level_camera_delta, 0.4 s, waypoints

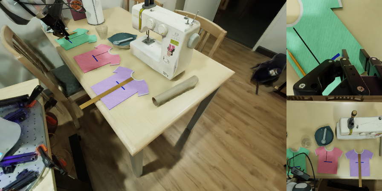R -495 473 873, 27 92 28, 10 26 -96, 26. Camera 552, 1 78 62, 100 -1 0

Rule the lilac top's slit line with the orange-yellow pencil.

R457521613488444474499
